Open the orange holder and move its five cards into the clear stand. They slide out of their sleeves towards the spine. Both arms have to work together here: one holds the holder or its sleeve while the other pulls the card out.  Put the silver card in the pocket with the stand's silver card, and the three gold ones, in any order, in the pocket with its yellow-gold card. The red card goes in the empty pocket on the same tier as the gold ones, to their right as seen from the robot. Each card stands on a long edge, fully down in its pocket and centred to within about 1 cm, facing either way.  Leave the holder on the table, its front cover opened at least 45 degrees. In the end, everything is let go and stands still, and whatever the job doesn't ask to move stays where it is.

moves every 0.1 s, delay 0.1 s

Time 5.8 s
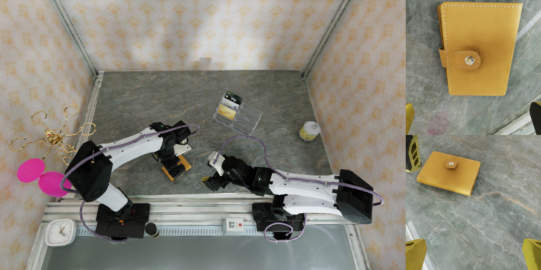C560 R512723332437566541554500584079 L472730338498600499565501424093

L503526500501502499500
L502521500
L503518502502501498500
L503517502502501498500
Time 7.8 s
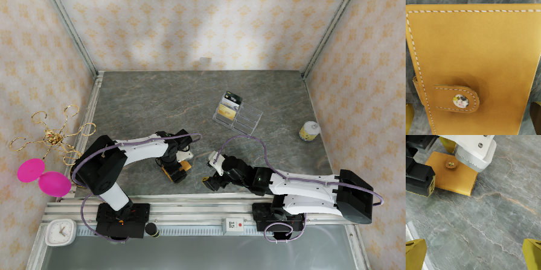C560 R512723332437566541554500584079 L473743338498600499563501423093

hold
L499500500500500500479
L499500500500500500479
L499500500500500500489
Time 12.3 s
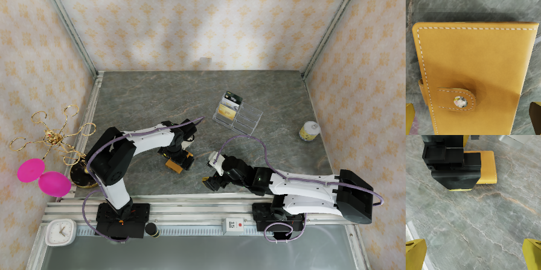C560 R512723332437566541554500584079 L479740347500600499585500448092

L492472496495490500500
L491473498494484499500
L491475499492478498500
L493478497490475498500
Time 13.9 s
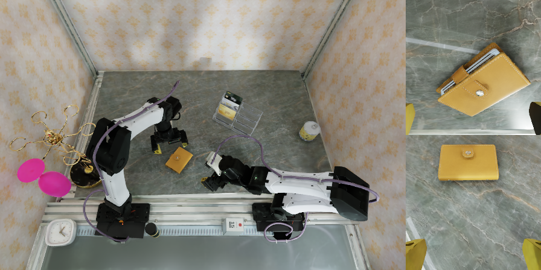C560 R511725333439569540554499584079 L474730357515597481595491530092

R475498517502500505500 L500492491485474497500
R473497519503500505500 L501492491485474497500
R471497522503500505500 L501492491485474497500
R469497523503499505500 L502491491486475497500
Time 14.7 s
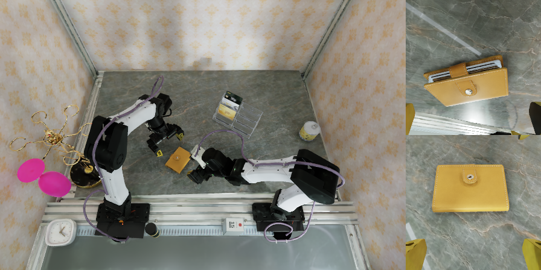C560 R497730341439569539554500584079 L473729359529593477571494570092

R487496512503500504500 L503495489491489498500
R489498511502500503500 L502495489491490498500
R488500512502500502500 L502495489492491497500
R489500512 L501496489492491497500
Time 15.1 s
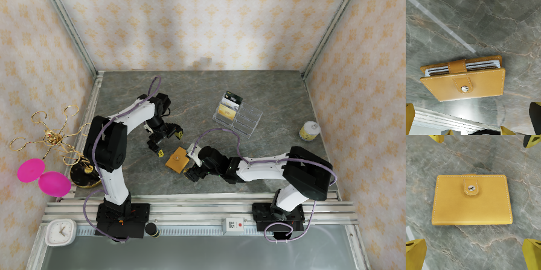C560 R493730343438568539554500584079 L473729359532592477564497577092

R490500511502500502500 L501496489492491498500
R490500511502500502500 L502496489492491498500
R490500511502500503500 L502496489493492498500
R492499509502500503500 L501496489494493497500
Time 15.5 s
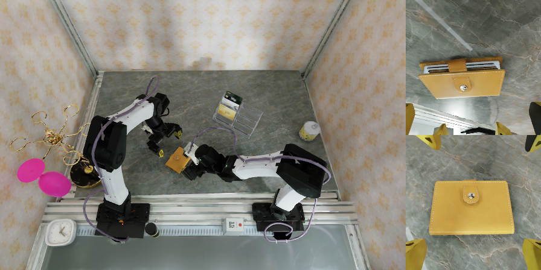C560 R491731345438568540554500584079 L473729359534591477559498581092

R495499508 L501496489494495498500
R496498506 L501495490495496498500
R496498506 L502494490495497498500
R497498506 L502494490495498497500
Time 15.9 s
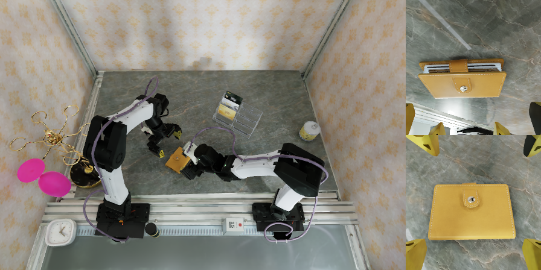C560 R490731345438567540554500584079 L473729359535591476556500583092

R497498506 L501494490496498498500
R498499505 L500495491496499499500
R498499503 L499496492
R498499502 L499495494
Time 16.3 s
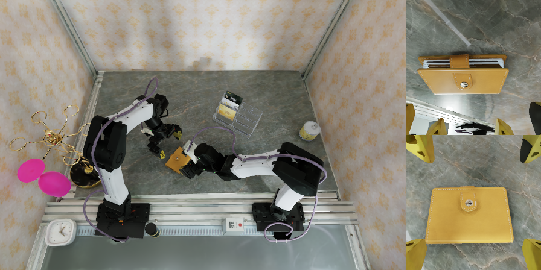C560 R489730347437566541554500584079 L474729358537589475555501584092

L499496496
L499496498
L499497500
L499497501
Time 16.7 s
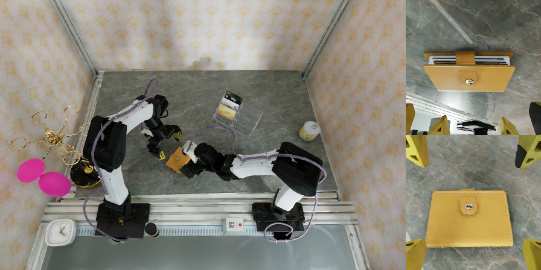C560 R489730347436565541554500584079 L474728356537589473555503584092

L500498501
hold
hold
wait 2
R498504500 L505505499503500500460
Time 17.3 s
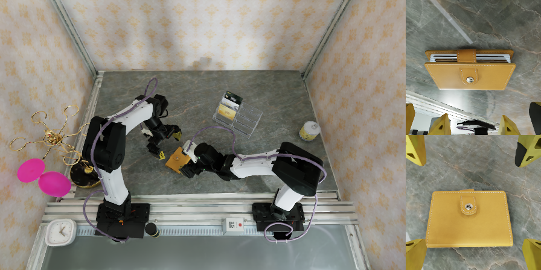C560 R489730347436565541554500584079 L474728356537589473555503584092

R495507501 L510511496505500500460
R493509501 L514515494506499500465
R491507501 L517518496508500500485
R492505501 L517517501508500500492
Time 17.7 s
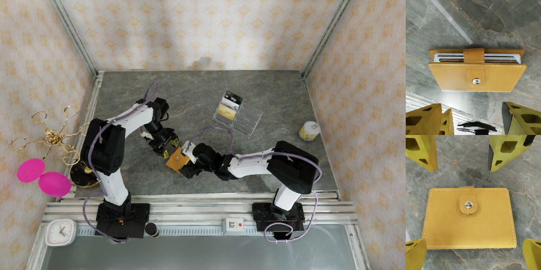C560 R488733347437567540554500584079 L475730353537589474554502584042

R493504501501500502500 L514517504508499500500
R495502501 L510513507507499500500
R497503500 L506512507506499501500
R498504500 L505511507505500501500
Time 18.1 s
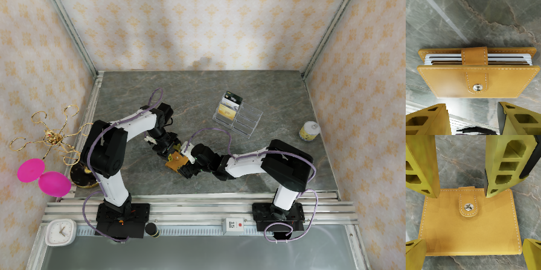C560 R486735348437567540554500584079 L478734351538589476553500585038

R498504500 L504511505504500501500
R500507499 L504513503503501502500
R500507498 L503514502501501502500
R501507498 L503514503
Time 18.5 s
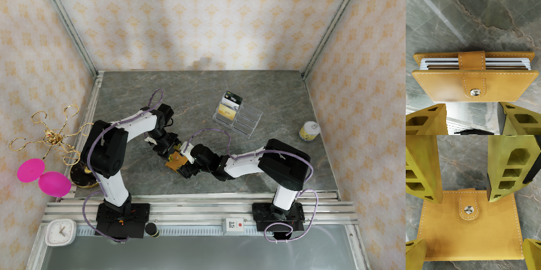C560 R485736349437566541554500584079 L478735351538590477552499585038

R502507497499500499500 L502515502500501503500
R504507497 L501516502499501503500
R504506497 L501516502499501503500
R504506496 L501516502499501503500
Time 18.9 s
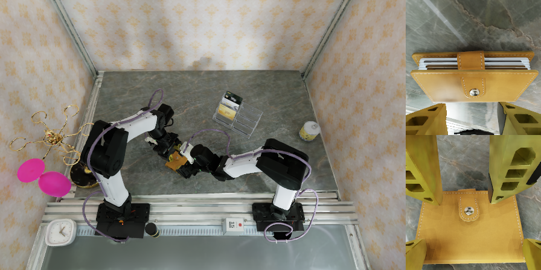C560 R485737349436565541554500584079 L478735351538590477552499585038

R503506496 L501515502499501503500
R503506496 L501515502499501503500
R503506496 L502512502
R503505496 L502506503
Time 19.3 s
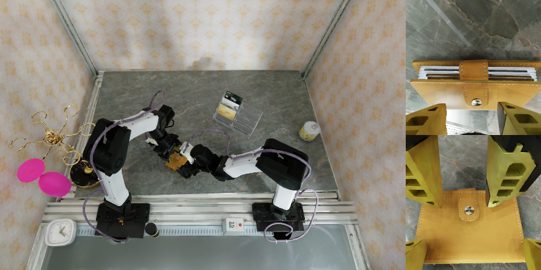C560 R485737349436566541554500584079 L478738351536590475553502585038

R503505496 L502503503
R504504497 L502502503
R504504497 L502502503
R504504497 L502502502
R503503498 L502502502
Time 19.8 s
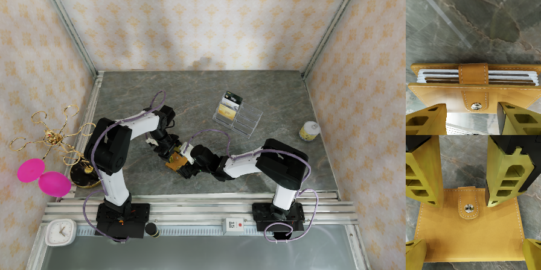C560 R486737349437566541554500584079 L478738351535590475553503585038

R502503498 L502502502
R502503498 L503502502
R502502498 L502502502
R502502498 L502502502
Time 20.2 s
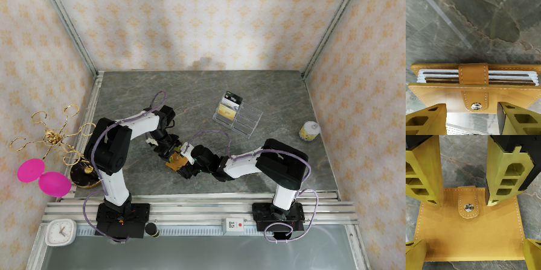C560 R486737349436565541554500584079 L478738351535590475553503585038

R502502498 L502502502
R502502498 L502502502
R502502498 L502502502
R502502499 L502502502
R502502499 L502502502
R502502499 L502502502
R502505499 L503502503501501499474
R503507499499500498500 L503502503501501499474
R504509499499500497500 L500502499499501500486
R504511499498500496500 L500502500500500500492
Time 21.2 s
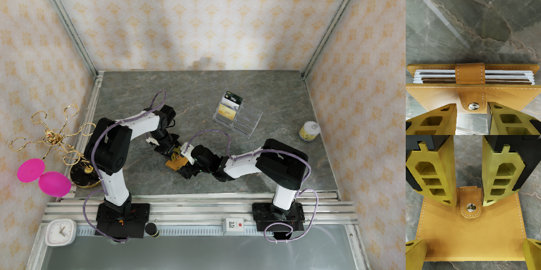C560 R486737349436565541554500584079 L479738352536590477553501585021

R504511499498500496500 L500501501497500496492
R504511499498500496500 L500499501494500492492
R504511499498500496500 L499496502491501487490
R504511499498500496500 L499493501488501481490
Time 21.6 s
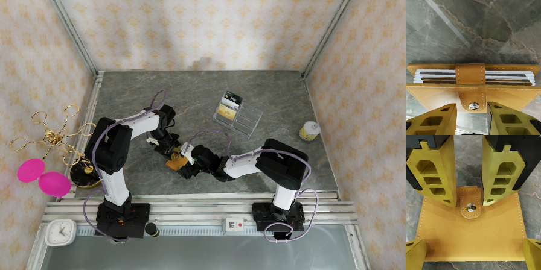C560 R486738349436565541554500584079 L479738352537589474552503585021

R504511499498500496500 L499491501489502480490
R504511499498500496500 L498489502491503480490
R504510499498500496500 L497487503493503481490
R504510499498500496500 L496485503495503482490
